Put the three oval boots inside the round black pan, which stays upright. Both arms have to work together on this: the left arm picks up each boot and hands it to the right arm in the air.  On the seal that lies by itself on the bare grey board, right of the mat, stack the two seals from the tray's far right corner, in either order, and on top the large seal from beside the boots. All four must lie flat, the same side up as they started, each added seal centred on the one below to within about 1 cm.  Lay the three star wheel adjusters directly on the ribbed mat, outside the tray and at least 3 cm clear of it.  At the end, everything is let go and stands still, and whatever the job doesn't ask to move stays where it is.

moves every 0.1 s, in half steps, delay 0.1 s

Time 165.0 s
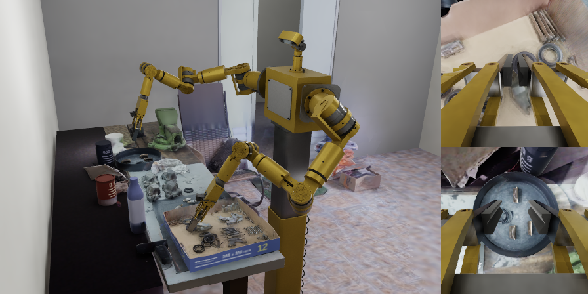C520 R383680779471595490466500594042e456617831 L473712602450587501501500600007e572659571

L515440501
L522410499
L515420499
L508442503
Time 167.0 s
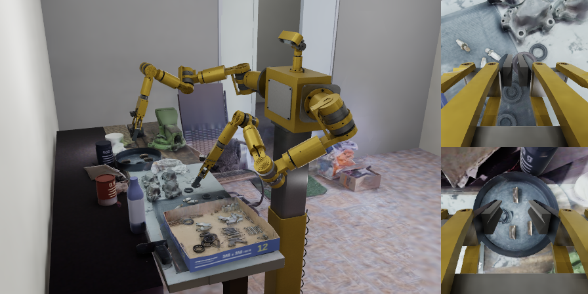C520 R383680779471595490466500594042e456617831 L473703677450586505509500600008e547653620

L501506498e495492490
L498500495
hold
hold
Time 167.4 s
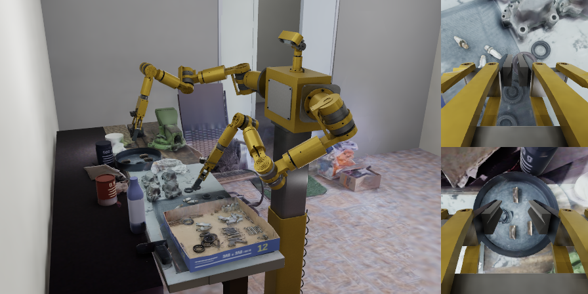C520 R383680780471595490466500594042e456617831 L473704677450586505509500600008e546653619

hold
L496500505
L490500511
L475500529
L462502546
L462510548e481466536
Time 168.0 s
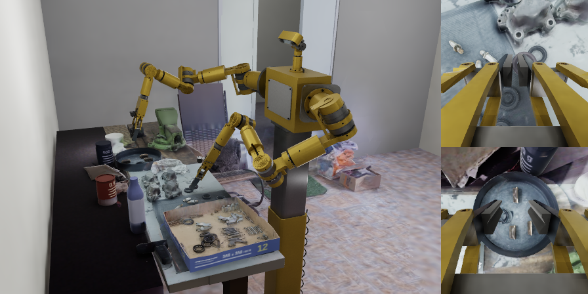C520 R383680780471595490466500594042e456617831 L468705682450586505508500600008e545650623

L465522545e483468530
L476524525
L491526507
L499520502
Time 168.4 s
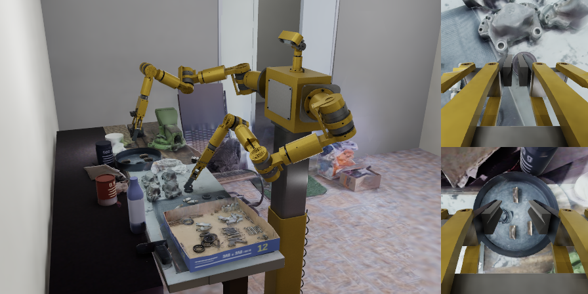C520 R383680780471595490466500594042e456617831 L463709688449586505509500600008e543646627

L502512501
L500506500500502500514e493488491
L500502500500502500512e489484490
L496498494498500499509
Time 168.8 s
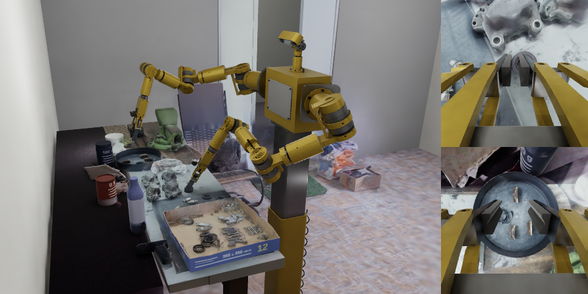C520 R383680780471595490466500594042e456617831 L463711689450586505510500600018e543646627

hold
hold
hold
hold
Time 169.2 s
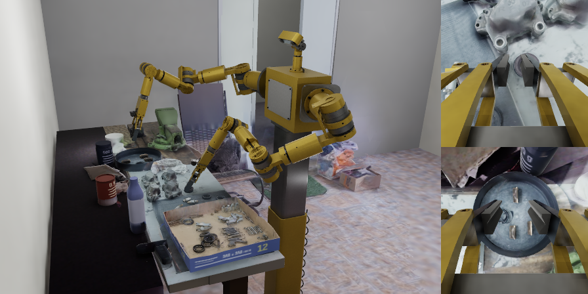C520 R383680780471595490466500594042e456617831 L463711688450586505509500600018e542645626

L504488499
L509476499
L515444499
L522418497
L518428473e480468465
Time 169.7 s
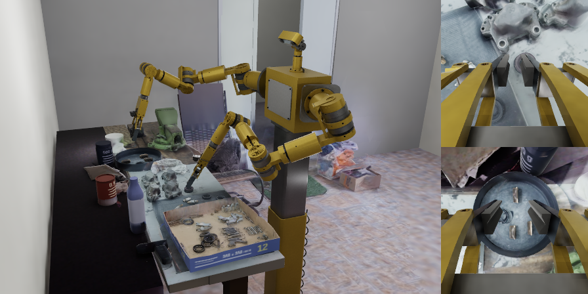C520 R383680780471595490466500594042e456617831 L467701688450587504509500600018e540643623

L516450448e486480444
L513474403499498502505
L515494376500496500505
L517504357500494500500
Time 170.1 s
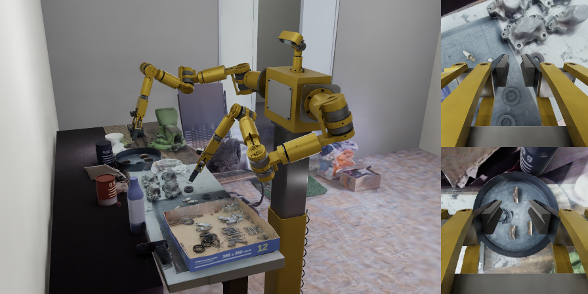C520 R383680780471595490466500594042e456617831 L471694671450586505510500600021e540641610

L518504354500492500500
L520504350500492500500
L519504352500492500500
L520504350498490499500
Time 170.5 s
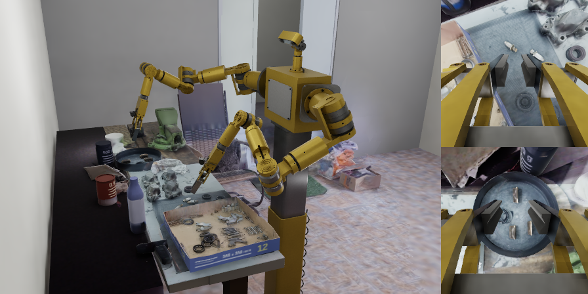C520 R383680780471595490466500594042e456617831 L475694642449586503505500600021e549645587

L520504354498490499500
L515506374500494500500
L512508394
L503516437e534514476
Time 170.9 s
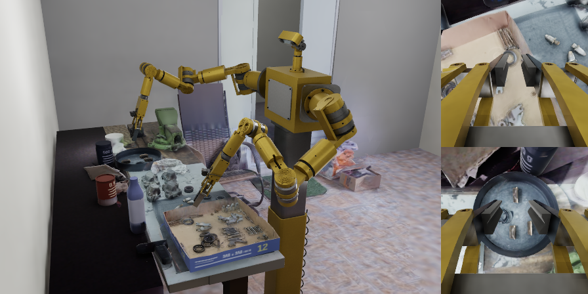C520 R383680780471595490466500594042e456617831 L478695616449586501502500600021e560646571

L493522472e515520501
L495520496
L496512499
L498506499
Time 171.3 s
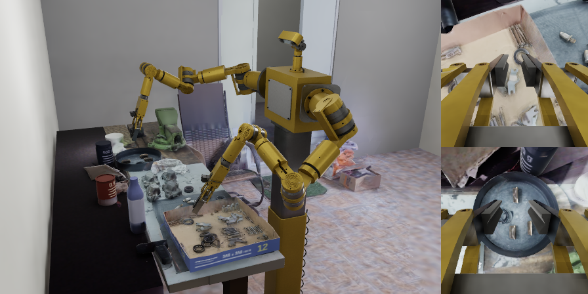C520 R383680780471595490466500594042e456617831 L477698613449586501501500600021e564648568

hold
hold
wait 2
L496506501
L493514502
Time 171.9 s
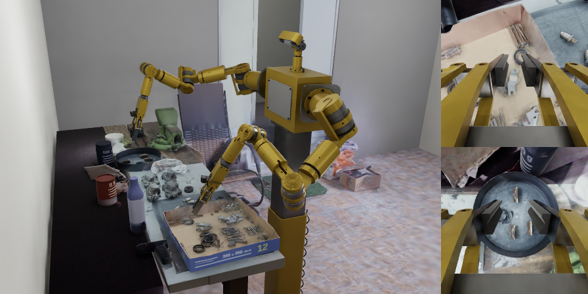C520 R383680780471595490466500594042e456617831 L476698613449586501501500600021e565649568

L484532503
L476546502
L477550500
L478548501
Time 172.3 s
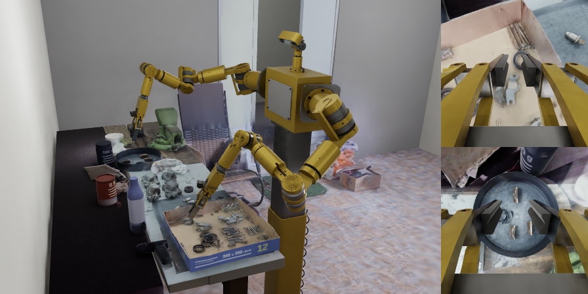C520 R383680780471595490466500594042e456617831 L471706613449586501501500600021e565651570

L485538499
L489526500
L494514500
L497504501
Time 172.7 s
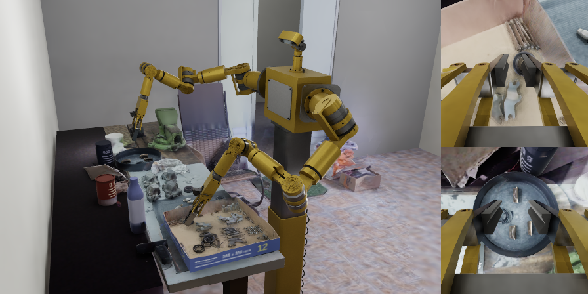C520 R383680780471595490466500594042e456617831 L469712613449586501501500600021e566652571

L500502500500498500495
L500502500500498500495
L502500501501500498492
L500500500500500500492
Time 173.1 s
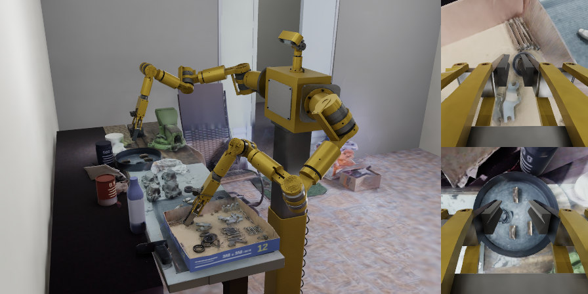C520 R383680780471595490466500594042e456617831 L469713613450586501501500600016e565653571

L498500499500500500493
L502502501501500498495
L500498500500500500495
L500500500500500500495
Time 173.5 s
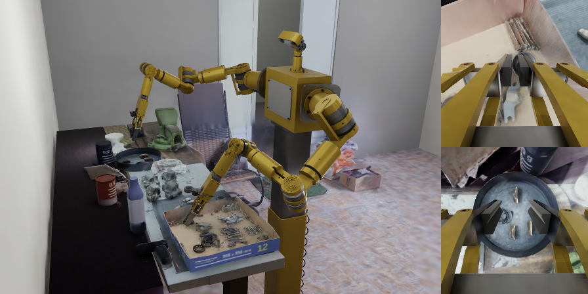C520 R383680780471595490466500594042e456617831 L468712613449586501501500600008e565652571

L500500500500500500495
L504486499500500500506
L506474500
L515440501
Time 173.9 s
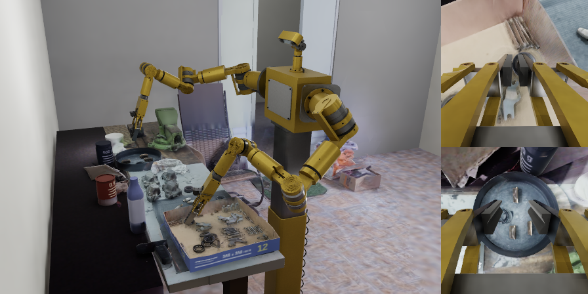C520 R383680780471595490466500594042e456617831 L469710614450586501501500600008e564651571

L523410500
L515422501
L508444503
L503470529
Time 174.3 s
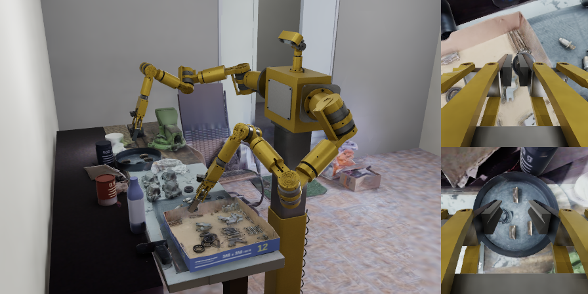C520 R383680780471595490466500594042e456617831 L474696614450587501501500600008e560647572

L498490554
L501498598
L503498628500498500500
L503498646500498500500e442512622
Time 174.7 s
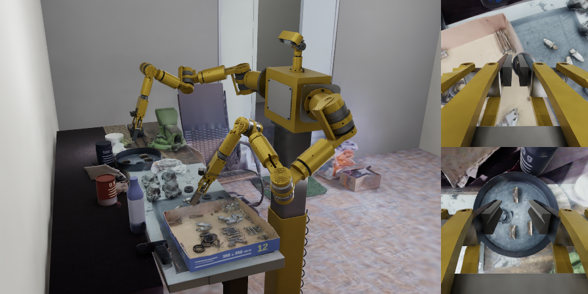C520 R383680780471595490466500594042e456617831 L475695631450587500498499600008e553647583

L502496656500498500500e446508634
L506498661502498501500
L504496654501498503500
L506504638500498500500
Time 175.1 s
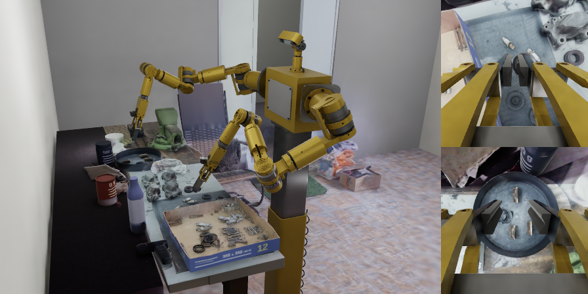C520 R383680780471595490466500594042e456617831 L475695661450586497493499600008e544647608

L504510625500498500500
L502522584
L505532551
L504532518e499500502
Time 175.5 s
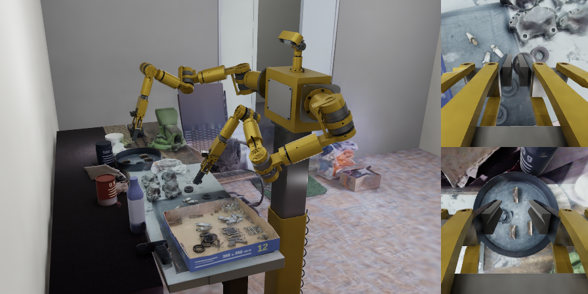C520 R383680780471595490466500594042e456617831 L475699678449586496492500600008e542646624

L503524503e497496490
L498510495
hold
hold
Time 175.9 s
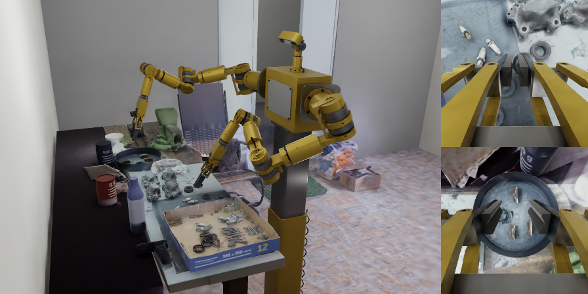C520 R383680780471595490466500594042e456617831 L476702679450586496492500600008e542646624

hold
L494500504
L490498509
L472500524
L454502541
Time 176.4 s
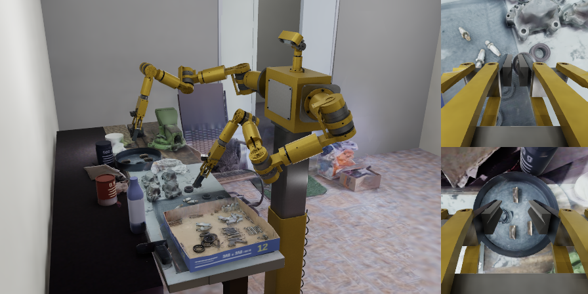C520 R383680780471595490466500594042e456617831 L472703681450586496492500600008e541644626

L454512539e485464535
L459520536e489468532
L472520520
L492524506
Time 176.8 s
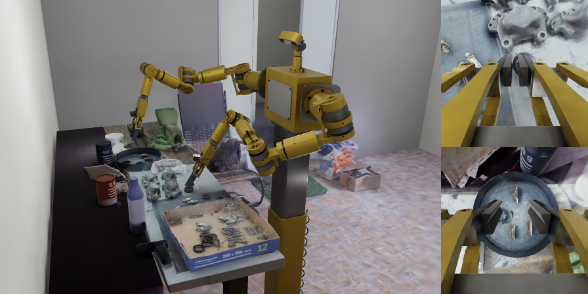C520 R383680780471595490466500594042e456617831 L464706689449586496492499600008e540639631

L499518502
L503510499
L500504500500500500514e492486493
L500504500500500500512e490482492
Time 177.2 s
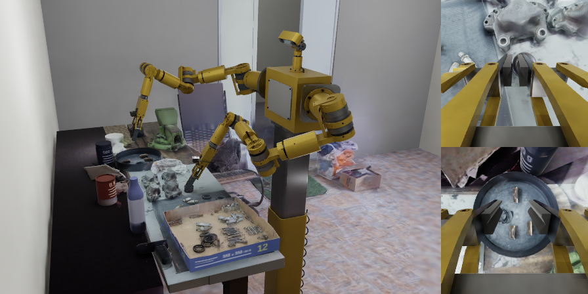C520 R383680780471595490466500594042e456617831 L465709689450587496492500600011e540639632

L495498496500500500508
hold
hold
hold
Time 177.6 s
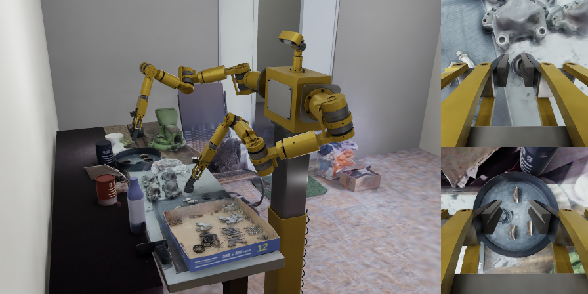C520 R383680780471595490466500594042e456617831 L464709689450586496492500600018e539637631

hold
L504488499
L506478500
L513452500
L519428500
L517438476e483466471
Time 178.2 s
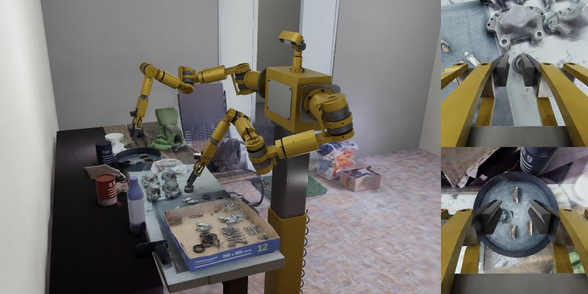C520 R383680780471595490466500594042e456617831 L467700688450587496492500600018e537635628

L516456450e486478444
L516478406499498502538
L518496377500496500538
L522504361501492498527
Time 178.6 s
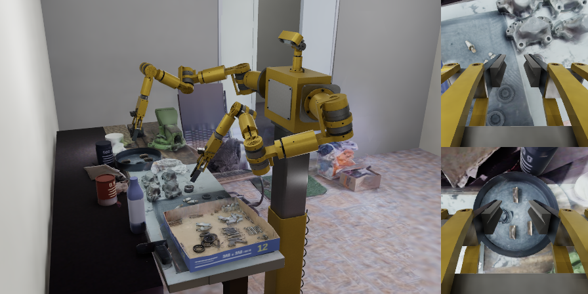C520 R383680780471595490466500594042e456617831 L472694672450586497492499600048e537633614

L523504353499488496508
L525504354499488496500
L523504353501488496500
L523506351501486496500
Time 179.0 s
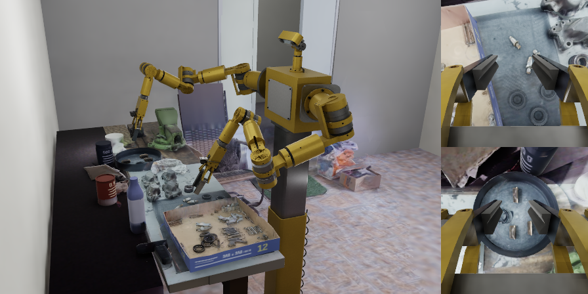C520 R383680780471595490466500594042e456617831 L477694643452588494485499599055e543637591

L523504351501486496500
L525504354499488496500
L525504352499486496500e570514417
L526504350501486496500e575514421
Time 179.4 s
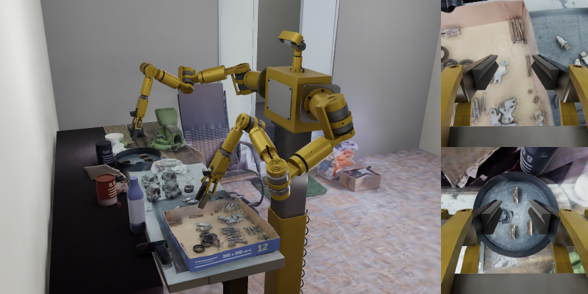C520 R383680780471595490466500594042e456617831 L481695613456589490477499597055e555638571

L528506357501486496500
L528504355499486496500
L528502357499488496500
L521504380501490498500
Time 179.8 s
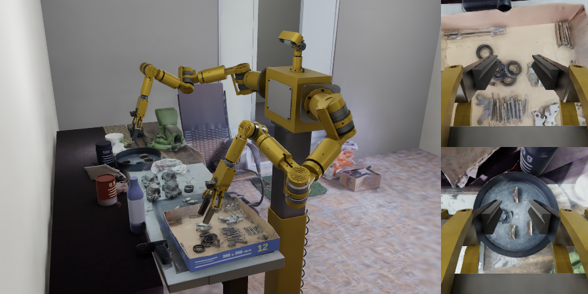C520 R383680780471595490466500594042e456617831 L487695584459590487469500595055e570638557

L516508408500494500500
L507516443e533508486
L499522474e512516502
L497520497
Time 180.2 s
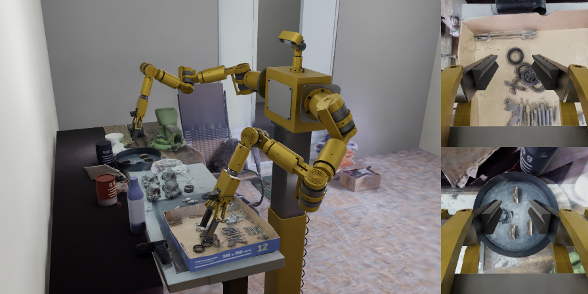C520 R383680780471595490466500594042e456617831 L488698571460590486467500594055e579638551

L498510499
L500504500
hold
hold
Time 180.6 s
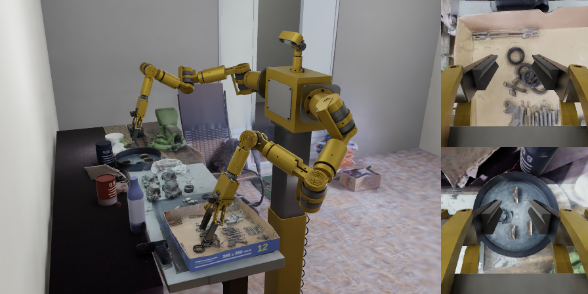C520 R383680780471595490466500594042e456617831 L488700570460591486467500594055e579639552

hold
L496508501
L492514499
L486532497
L479548494
L480552495
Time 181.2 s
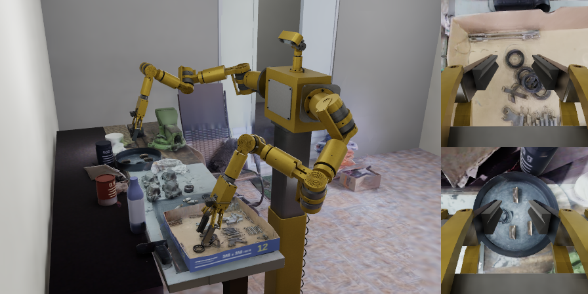C520 R383680780471595490466500594042e456617831 L484705570459590486467500594055e579641553

L485548495
L491532497
L496520499
L498510499
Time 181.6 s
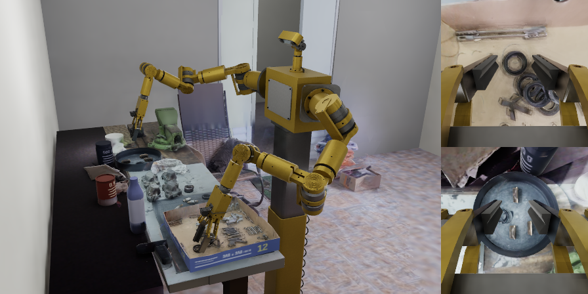C520 R383680780471595490466500594042e456617831 L482712569460590486466500594055e579643554

hold
L500500500500500500495
L498500499500500500495
L498500499500500500492
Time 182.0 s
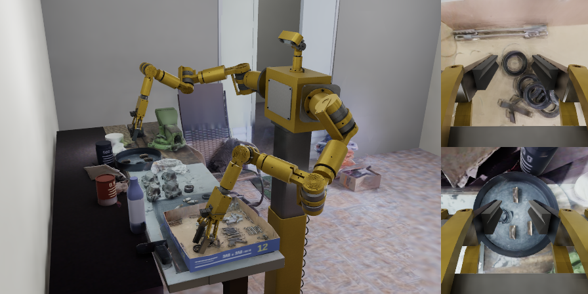C520 R383680780471595490466500594042e456617831 L482713569460591486466500594051e579643554

L499500502500500500492
L500500500500500500492
L500500500500500500492
L500500500500500500492
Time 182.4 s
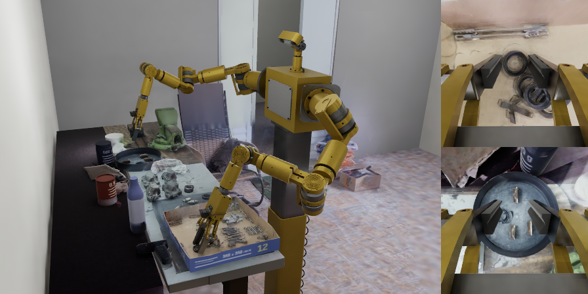C520 R383680780471595490466500594042e456617831 L482713569460591486467500594042e579643554

L500500500500500500492
L500500500500500500495
L502488501500500500495
L506474502500500500506
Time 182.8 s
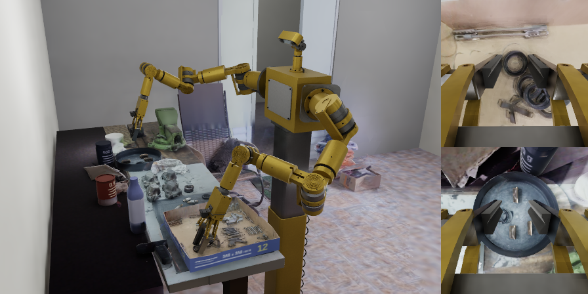C520 R383680780471595490466500594042e456617831 L481713569460591486467500594042e578642554

L511440506
L516412508
L505422527
L498444546
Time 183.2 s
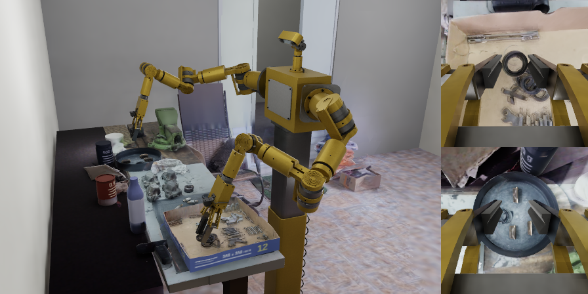C520 R383680780471595490466500594042e456617831 L485699571460591486466500594042e575640555

L492472588499504502500
L482490621499508502500
L479498641502516501500
L482498646502520501500
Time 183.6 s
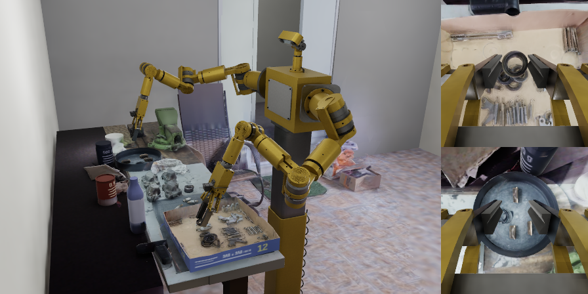C520 R383680780471595490466499594042e456617831 L483696593459591488471500596042e564640563

L483498649500520500500
L483498649500522500500e436516590
L480496650502522501500e443514594
L485500656502520501500
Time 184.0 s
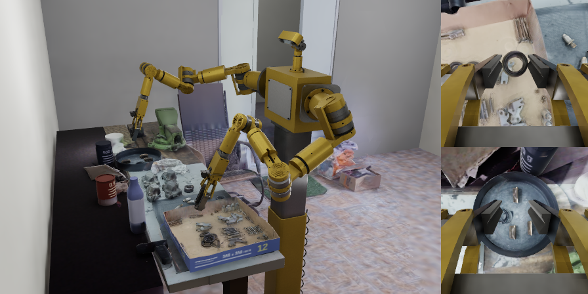C520 R383680780471595490466499594042e456617831 L480695624458591494485500599042e551641580

L485498650500520500500
L486498648500522500500
L486496648502520501500
L488498647500520500500
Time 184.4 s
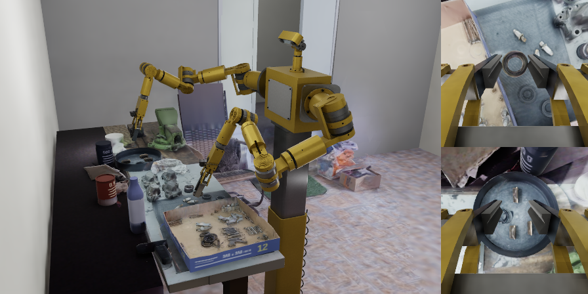C520 R383680780471595490466499594042e456617831 L476696653458591500498500600042e542640599

L487500638500518500500
L488504629500516500500
L492514593500510500500
L497522556
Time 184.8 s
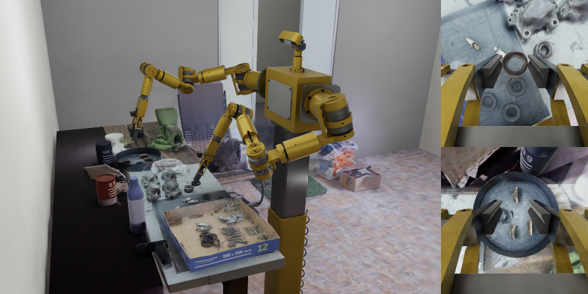C520 R383680780471595490466499594042e456617831 L474697679458591505509499600042e537637615

L499524525
L502522507
L502512501
L502504501
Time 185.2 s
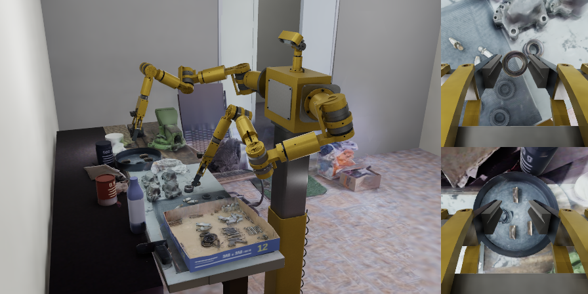C520 R383680780471595490466499594042e456617831 L474701682458591504510500600042e538638619

hold
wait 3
L496500505
L490500511
L477500530
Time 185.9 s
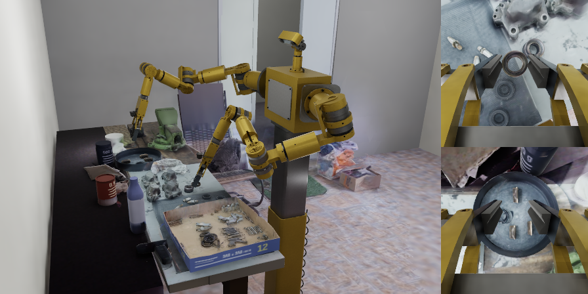C520 R383680780471595490466499594042e456617831 L472701682458591504509500600042e538637622

L464502547
L464512549
L466522543
L482526527e498484523
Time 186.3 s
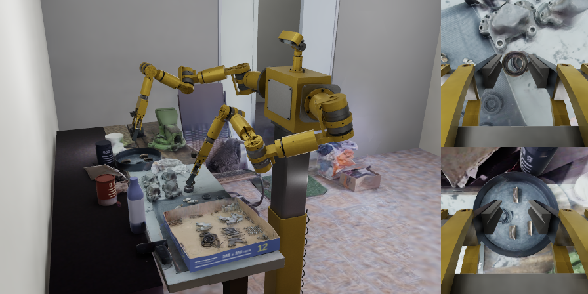C520 R383680780471595490466499594042e456617831 L465704692458591504509500600042e537634629

L496524511e497490503
L496516499
L499510497
L501504498500500500515
